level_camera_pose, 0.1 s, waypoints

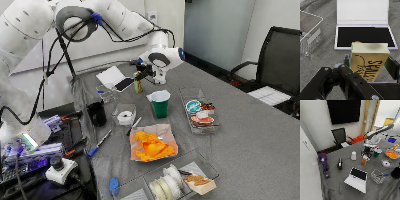R -110 480 967, -71 53 46, 55 0 84, 58. Camera 588, -4 56 83, 100 8 0
R473620492429553546555500584058

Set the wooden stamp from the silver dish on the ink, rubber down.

R472620492430555545554500584012
